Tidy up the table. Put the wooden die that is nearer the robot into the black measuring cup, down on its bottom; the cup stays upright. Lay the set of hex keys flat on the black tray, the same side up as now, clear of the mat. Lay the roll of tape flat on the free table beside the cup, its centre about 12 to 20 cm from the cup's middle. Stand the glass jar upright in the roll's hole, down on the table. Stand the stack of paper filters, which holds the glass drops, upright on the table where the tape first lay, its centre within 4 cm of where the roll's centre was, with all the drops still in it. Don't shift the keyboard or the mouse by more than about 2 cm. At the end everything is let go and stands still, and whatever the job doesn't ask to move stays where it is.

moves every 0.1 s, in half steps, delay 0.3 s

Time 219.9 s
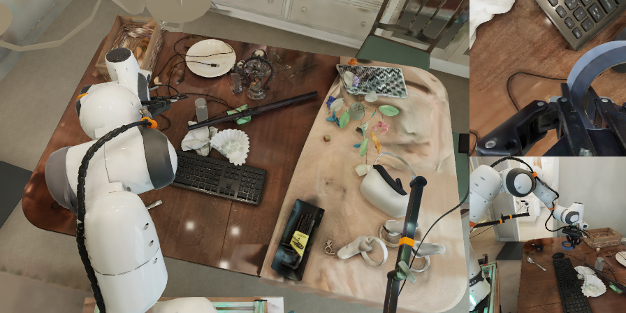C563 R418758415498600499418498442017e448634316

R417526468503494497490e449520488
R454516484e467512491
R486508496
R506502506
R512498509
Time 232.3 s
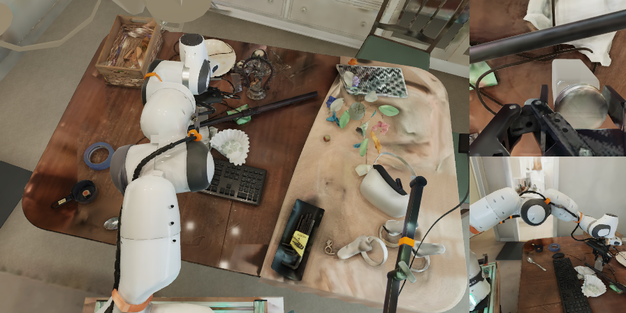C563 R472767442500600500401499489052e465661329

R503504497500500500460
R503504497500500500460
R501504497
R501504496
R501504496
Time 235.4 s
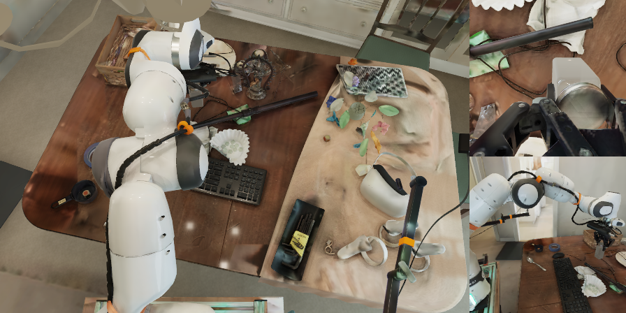C563 R469737440500600499401500490044e463644323

R499502509
R499502509
R499502509
R454510502503496501490e484498497
R338528479502484499490e440482487
R185554432502470499490e387462468
R218550430502474499490e398462469
R310532436501484497490e428462470
R274532383500476500490e420444448
R221538317501466502490e407426425
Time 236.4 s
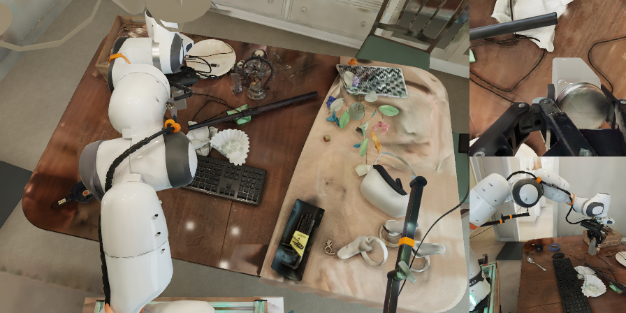C563 R445742438500600499402500482044e456643322

R269530334501472502490e425430433
R255530294500470500490e418428419
R329518323500476500490e445436428
R410506379500484500490e476448451
R479494435500492500490
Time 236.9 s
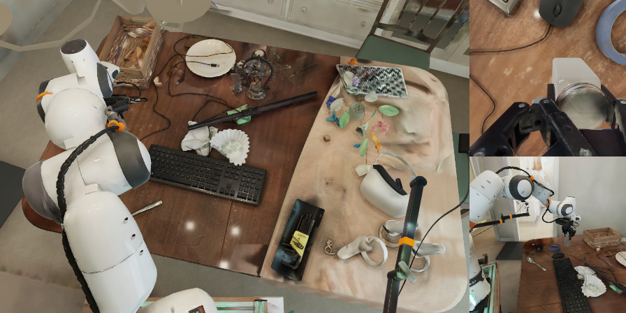C563 R392752416500600500407500464044e436639315

R520488478
R530486496
R522488496
R512490492
R504492488
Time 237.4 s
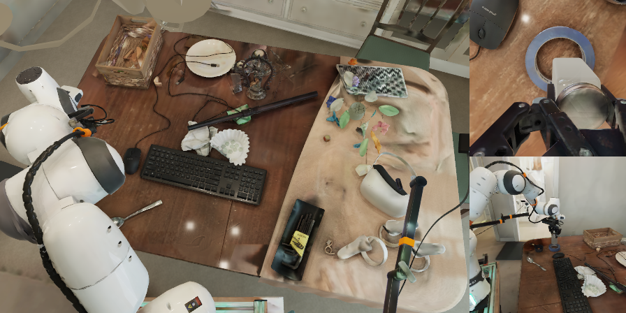C563 R373754398502600499410501456044e428634308

R500494487
R499496492
hold
hold
R501502504
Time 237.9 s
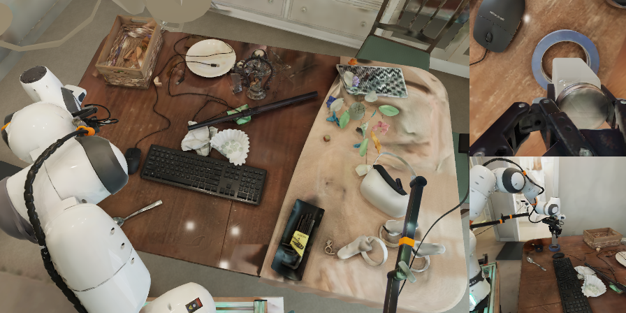C563 R376753397501600500410500456044e430632307

R499502504
R499502504
R497502503
R497502503
R497502503
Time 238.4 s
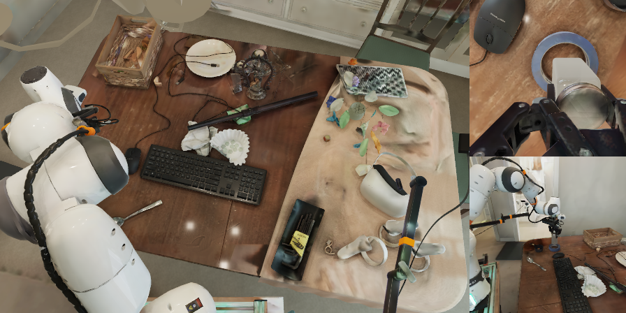C563 R376753397500600500410500456044e430631307

R497502503
R497502503
R498510505
R496520508
R497540510
R496560512
R495570510
R495574510
R496562512
R494548513
R495530515
R495516515
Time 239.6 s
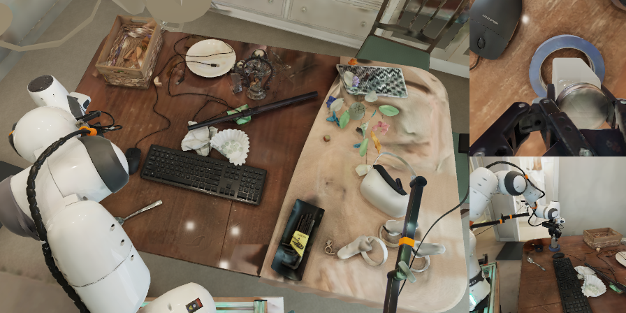C563 R376762396500600499410500456044e429635309

R495506515
R496504512
R498506511500500500526
R499508509500500500526
R499508504500500500525
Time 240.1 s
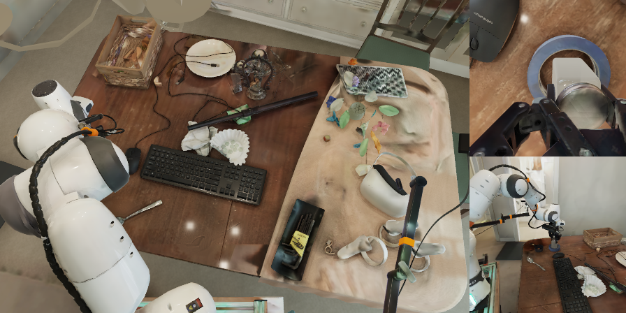C563 R376766397500600500410500456044e428638311

R499504503500500500520
R499504498500500500512
hold
hold
hold
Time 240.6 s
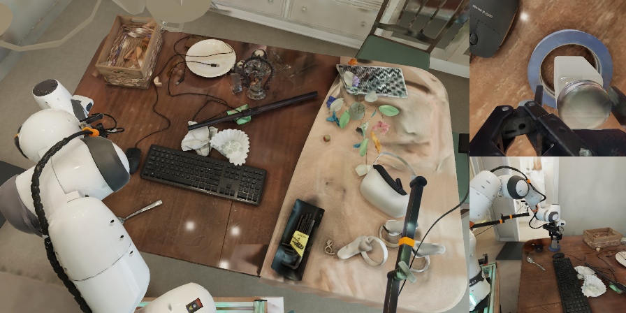C563 R375767398500600500410500456068e428639311

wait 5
R499486498
R501472497
R501436497
R501402497
R514376493
R531364485
R539386480495500498500
R546414475494500496500
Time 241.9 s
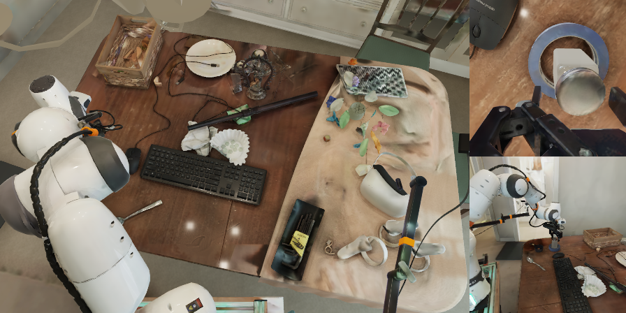C563 R374761400499600502410500456070e429637310

R541452473494500496500
R530478472494500496500
R523492475495500498500
R520494478495500498500
R519492481
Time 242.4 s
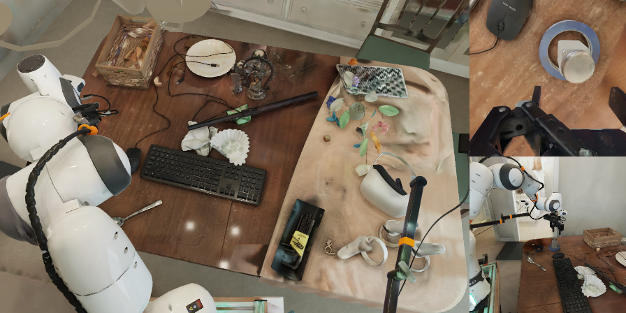C563 R377744401499600502410500456070e433628306

R517488483
R514488485
R511488488
R507492491
R502496495
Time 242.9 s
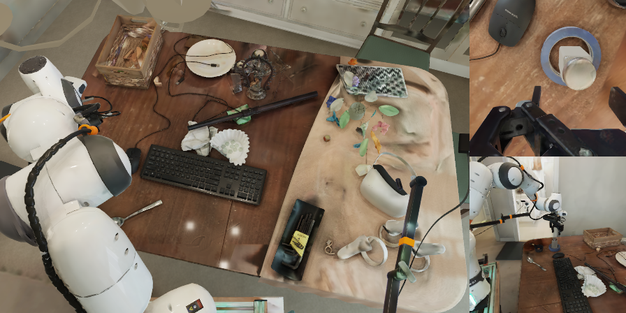C563 R379745399500600501411500455070e433627305

hold
R498504501
R497504503
R497504503
R497502503
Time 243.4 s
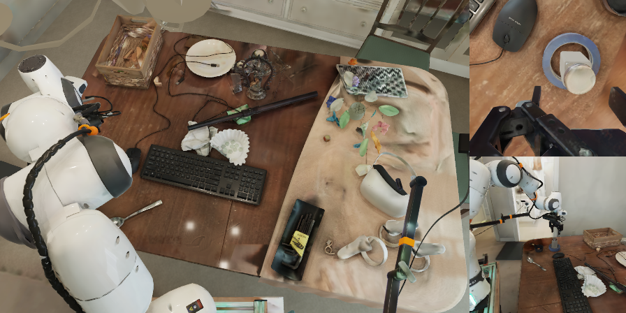C563 R380743397500600500410500455070e434625304

R497502503
R497502503
R497502503
R497502503
R512504511e504504505
R558508526504496499500e520498508
R625514547507490495500e545490512
R702522560511484494500e572480512
R768524562514478493500e598468508
R708514536513482493500e578468500
R728510514512478492500e587460488
R743506490513470489500e593452475
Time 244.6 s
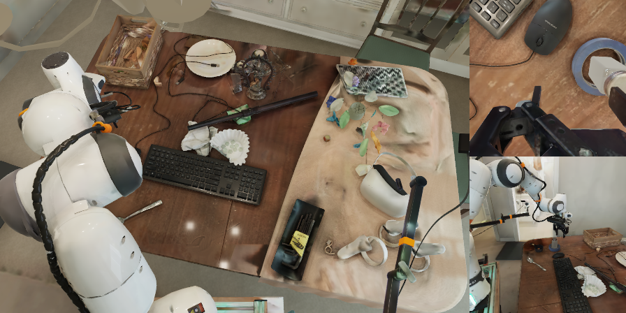C563 R399746404502600501413503451070e440624306

R777508467515464488500e604446463
R708502464512474492500e581454465
R703500445509474490500e578454457
R683496431509470490500e570456452
R674496421509468490500e567456449
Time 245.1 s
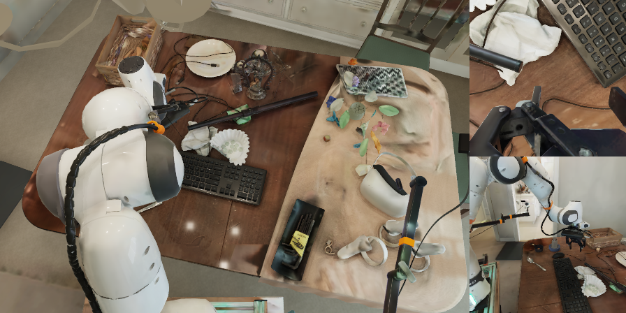C563 R444750410507600507420510441070e455621307

R652496420507472491500e560460449
R604492435508480493500e542468456
R544488461508486497500e520476467
R500486483508490499500
R482484498506492500500
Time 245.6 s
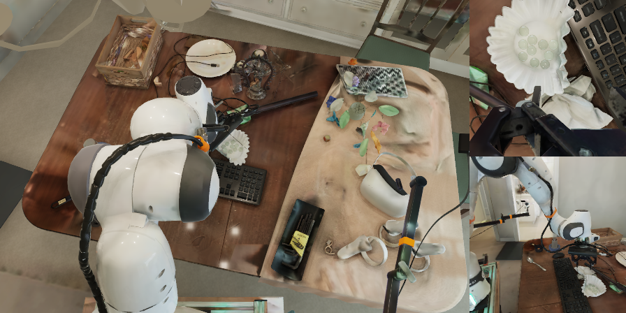C563 R488753397512599510431516429070e470615302

R482486502506494500500
R484486503506494500500
R488488502506496498500
R490490501
R496492499
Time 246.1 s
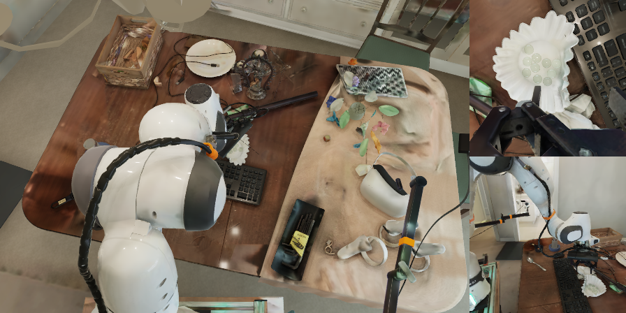C563 R492753393512599511434517427070e473613299

R498496501
hold
hold
hold
hold
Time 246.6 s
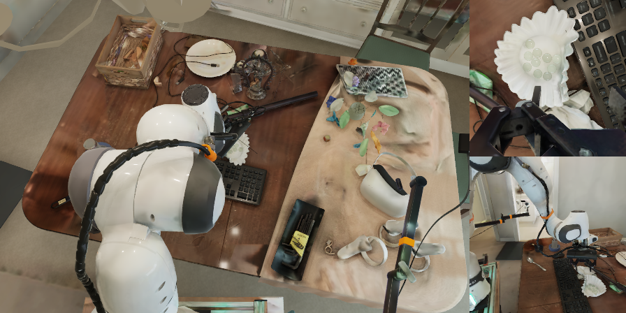C563 R490751393512598514436519425070e472612298

hold
R501510504500500500475
R504518505500500500475
R510542509500500500477
R514564514500502500486
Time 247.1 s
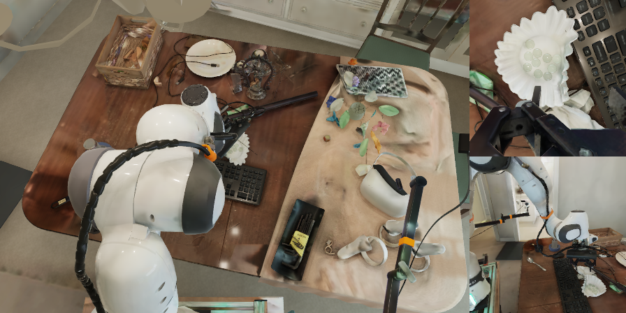C563 R490751393513598514435519426069e472612298

R519582517500502500495
R523592522
R522586526
R521576531
R520566531
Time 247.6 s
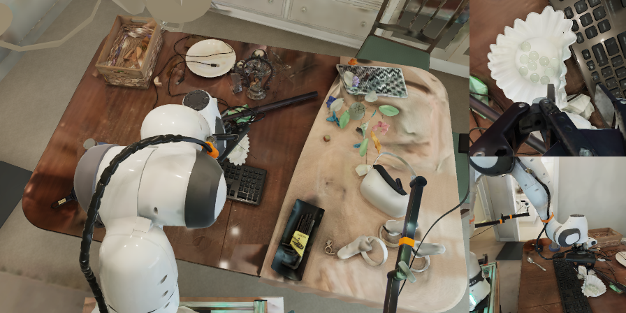C563 R490756393512598514435519427044e473614300

R519558529
R517550524
R515544518
R512534517
R510524518
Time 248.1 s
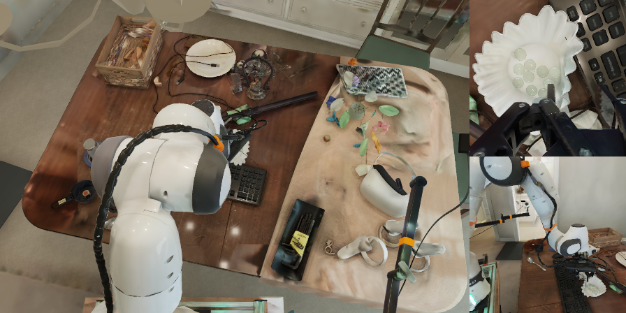C563 R492769394512598514434518427044e474622308

R510516518
R510512518
R512512517499500498460
R511512513499500498460
R507512508499500498460
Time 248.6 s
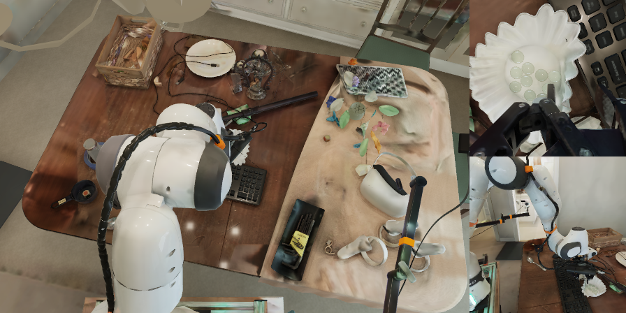C563 R493772394512598514434518427044e475624310

R503508503497500499467
R500504500498500501476
R499498498498500501484
R499496498500500500493
R499496496
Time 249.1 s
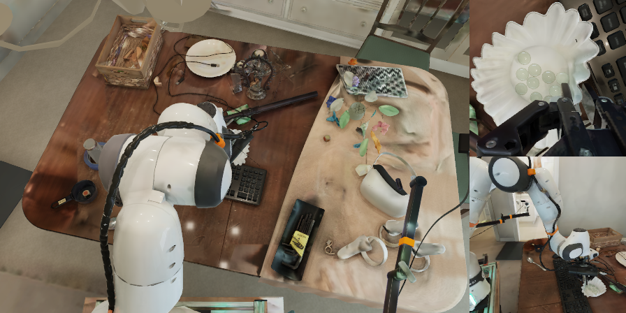C563 R494774397513598514435519427011e475626312

R499496496
R499496496
R499496496
R499496496
R499496496
R499496496
R503488501
R506482506
R507452508
R507424508
R513404506
R517392505
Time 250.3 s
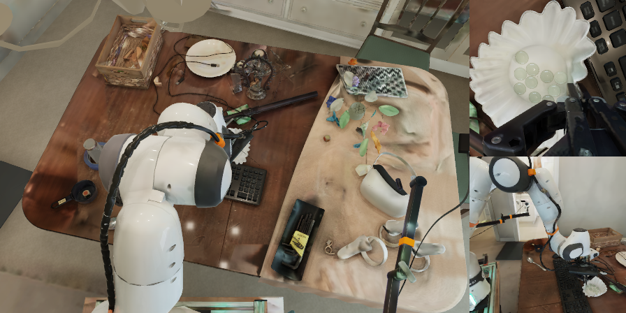C563 R494773397513598515435520427003e475626312

R517410500
R515434495
R507464489498498505497
R500486487496498506497
R495498487496498506497
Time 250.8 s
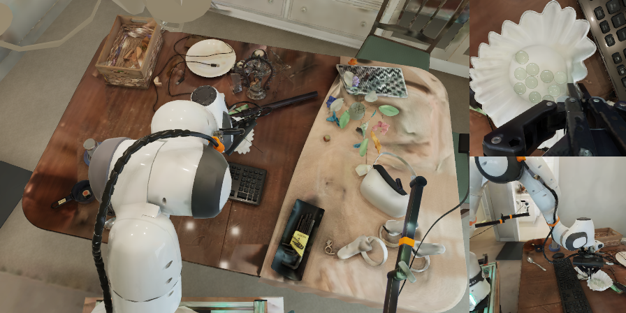C563 R497758400515598515434521428003e475619306

R493500487498498505497
R494500489
R495500491
R497498492
R498496494
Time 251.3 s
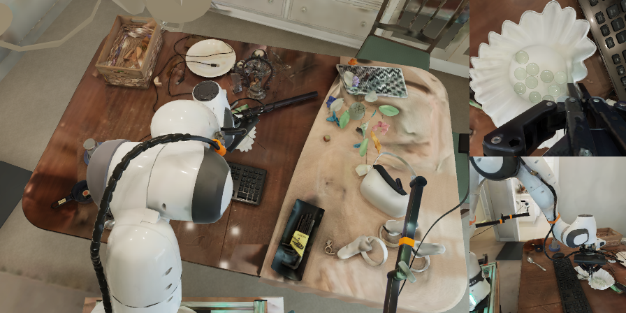C563 R498755400514598514434520427003e475617303

R499496496
R499496496
hold
hold
hold
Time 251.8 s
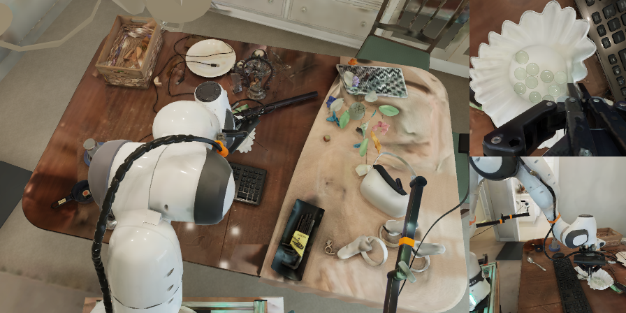C563 R498755399512598514435519427003e476617303

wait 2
R503502503500502500497e501502502
R509502507498510501497e502506506
R517502513498520501497e506510511
R529504522499534503497e508516516
R539504533499546503497e513524525
R549510542499558503497e516534533
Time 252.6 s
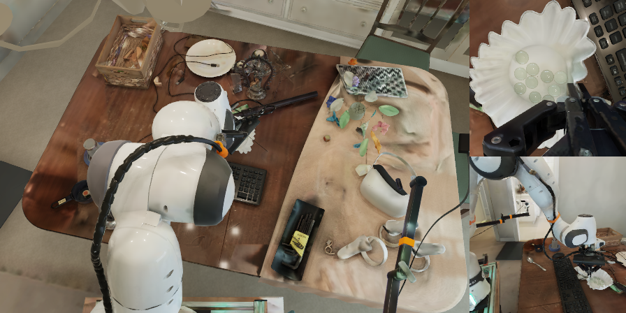C563 R498755398512598513433518428003e476617303

R558516549499568503497e521544541
R564524554499576503497e524554549
R569528556499582503497e528562554
R571530557499586503497e528568556
R573530557500590500497e530572555
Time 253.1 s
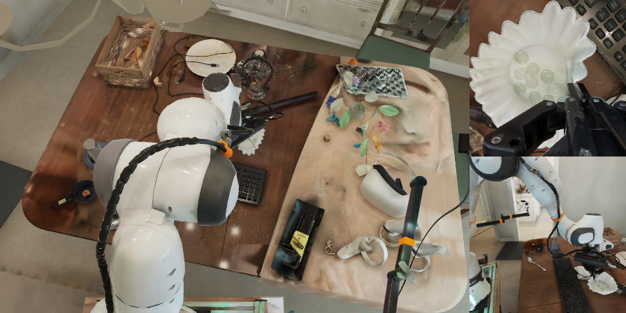C563 R504753400513599508416516447003e477617303

R574530554499592498497e530574555
R575530550499594498497e531576553
R572528547499594496497e531578551
R570528543498590494497e530578549
R567528540498586494497e529578545
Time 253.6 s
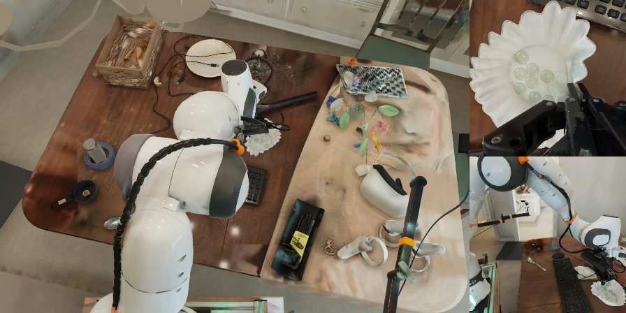C563 R517754405513599499401514503003e482625309

R561528535498582494497e527576541
R556528531498574494497e524574538
R550528527497566492497e523570534
R543526525497556492497e518564532
R534526524497544492497e514556527
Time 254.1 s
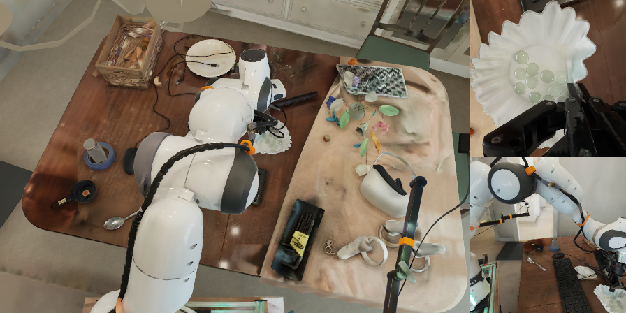C563 R528754408512599490417515553003e487633314

R524524521500532494497e511548524
R517524519500520494497e507540519
R512524517499512496497
R509522514499508496497
R509522514499506496497
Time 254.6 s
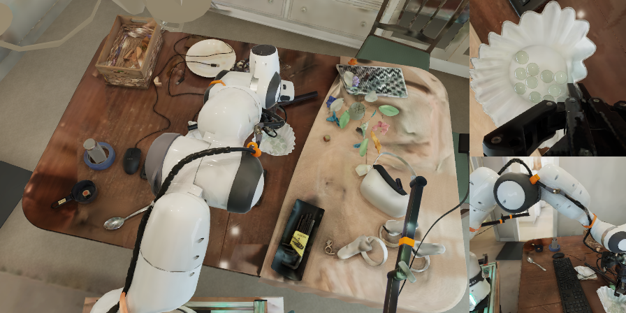C563 R534755409511598486435517574003e490638316

R507522513499506496497
R507520513
R506514511
R505506507
R503500503
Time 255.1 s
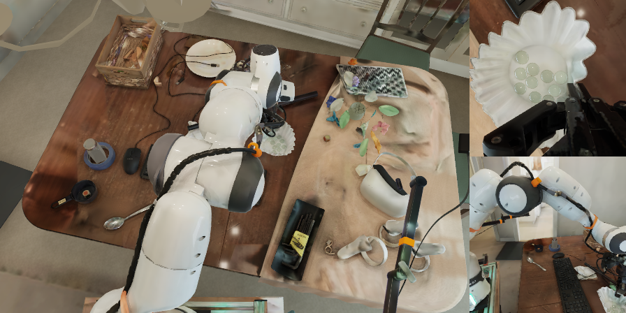C563 R534757410510598485438518577003e490640317

R502494499
R501494497
R499496496
R499496496
R498498494
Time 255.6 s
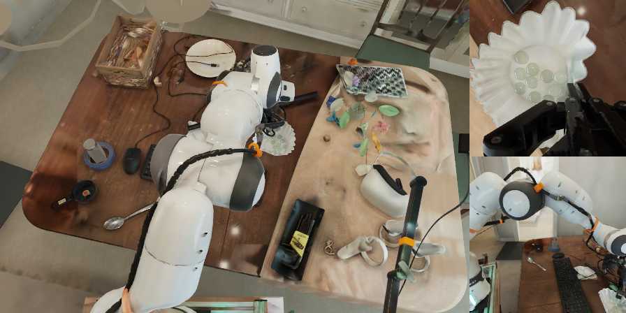C563 R535758412511598485439519577003e491643319

R501498496
R501498496
R501498496
R501498496
R502508495
R504518494
R508542493
R510566492
R512580492
R513586495
R513574502506500500497
R512560504506500500497
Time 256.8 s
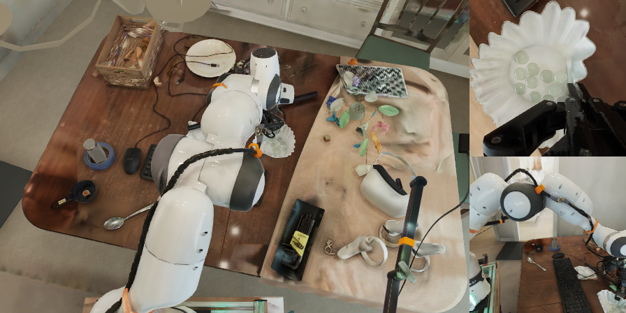C563 R535762410511598483439520577003e491645319

R512538509506500500497
R510522511508500499497
R509512514508500499497
R509510514508500499497
R508510512506500500527
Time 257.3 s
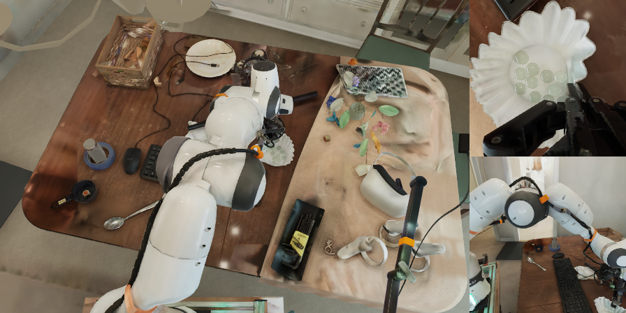C563 R536772407511598482439521577003e492650321

R508510512506500500527
R507510508506500500526
R504510505504500501517
R501508502502500499509
R497506499
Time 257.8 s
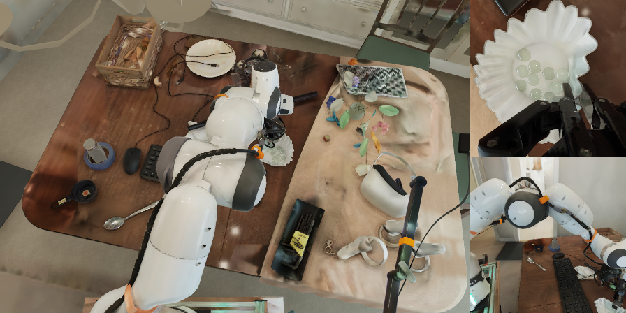C563 R537773409512598484439520577017e492650321

R496502499
R496500499
R496498501
R496498501
hold
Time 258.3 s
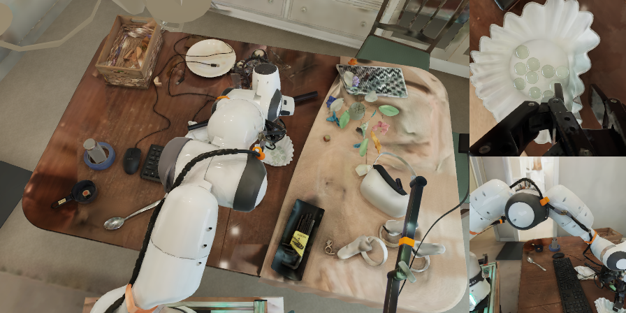C563 R538774409512598485439519577030e493650321

hold
R498486501
R497472503
R493438505
R489406506
R485376495
R481358477
R480356462492500503500
R479360452493500505500
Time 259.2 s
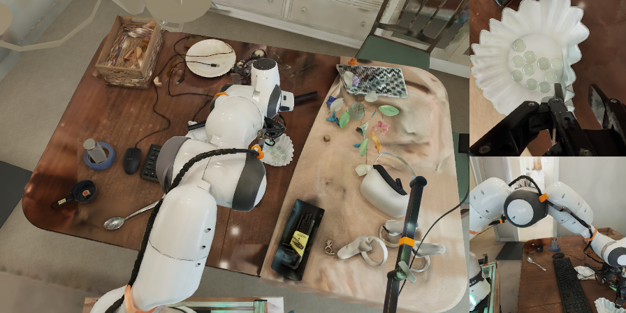C563 R537768412513598487439518577030e492647320

R481390452493500505540
R481418454493498505540
R484454461493498505540
R487478469493498505540
R489490474493498505536
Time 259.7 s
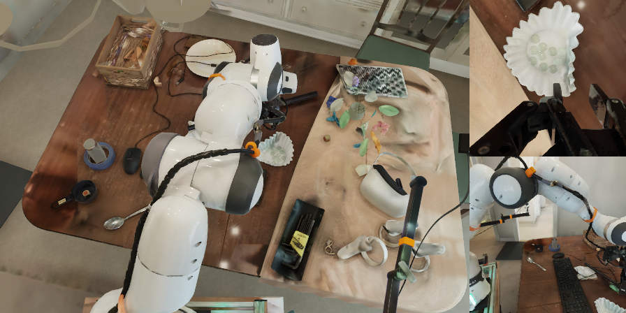C563 R536745411514598488440518578036e489635314

R490494478493498505527
R491492480495498504519
R492490484495498504511
R493488486497498503500
R494490489
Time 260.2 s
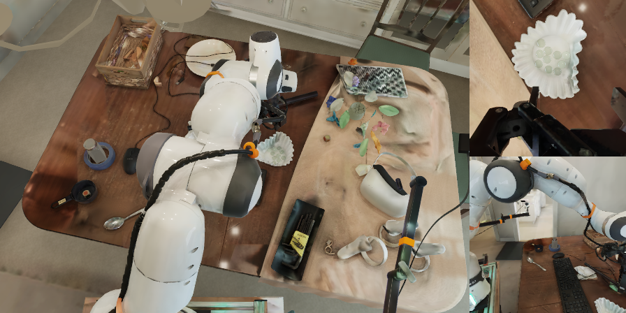C563 R535742408513598487440519578078e488631312

R495494493
R495498498
hold
R498504501
R499502503
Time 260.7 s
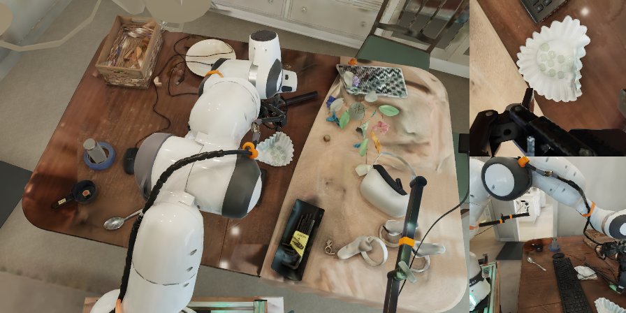C563 R534740406513598485439520577085e488630311

hold
R501500504
R503500503
R503500503
R503500503
